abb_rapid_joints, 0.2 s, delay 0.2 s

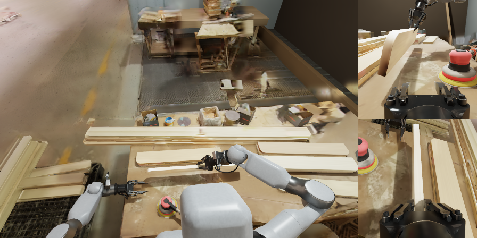R joints -145 -26 111 107 43 -20 -45, 488 -89 142, 24 63 -73, 95 -2 30, 19. L joints 12 -22 46 -70 -71 -27 78, 430 235 45, 6 -98 -21, -100 -6 1, 50. Camera -99 48 1164, 70 -4 -71, -8 -100 -2
T_ROB_R: MoveAbsJ [-145.1,-25.7,111.1,107.0,43.0,-19.5,-44.6], vmax, fine, tool0;
T_ROB_R: g_MoveTo 19.0;
T_ROB_L: MoveAbsJ [12.1,-22.2,46.5,-70.3,-71.1,-27.2,78.1], vmax, fine, tool0;
T_ROB_L: g_MoveTo 49.7;

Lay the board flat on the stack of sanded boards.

T_ROB_R: MoveAbsJ [-148.0,-28.6,110.8,108.5,37.7,-17.3,-33.6], vmax, fine, tool0;
T_ROB_R: g_MoveTo 0.3;
T_ROB_L: g_MoveTo 50.0;
